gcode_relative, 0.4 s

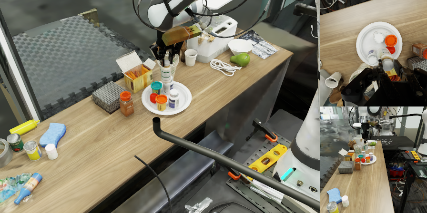R 598 15 211, 0 0 -100, 24 97 0, 26. Camera -88 680 912, 52 -48 -70, -68 -73 0

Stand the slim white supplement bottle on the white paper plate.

G91 G1 X-0.2 Y-0.2 Z-15.2 A-0.1 B0.1 C0.1 S0.1
